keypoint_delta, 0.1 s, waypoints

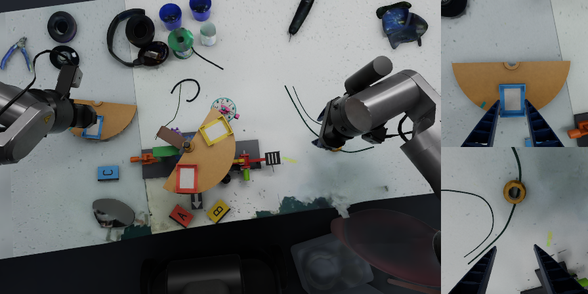R 251 780 176, -10 99 3, -28 0 -96, 57. L -353 783 209, 0 97 24, 100 2 -10, 37. Camera 859, 0 99 17, 100 0 0

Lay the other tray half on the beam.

R564515477530501489503502509 L500500500495500500504501499
